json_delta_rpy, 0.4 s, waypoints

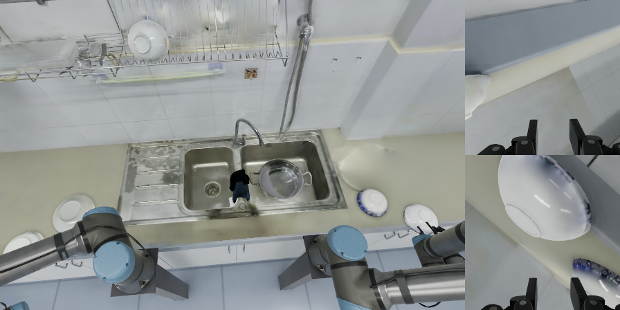R 99 -873 97, 90 -5 -42, -24 75 -61, 35. L 65 1090 87, 83 53 -19, -42 81 41, 34. Camera -175 3 1266, 53 -3 -85, -8 -100 -1

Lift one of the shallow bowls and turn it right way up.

{"right": {"position": {"x": -41.9, "y": 4.8, "z": -61.4}, "rotation": {"roll": -23.3, "pitch": -32.5, "yaw": 1.7}, "grip": 0.39}, "left": {"position": {"x": -55.9, "y": -40.5, "z": -59.9}, "rotation": {"roll": 33.5, "pitch": -20.4, "yaw": -5.8}}}
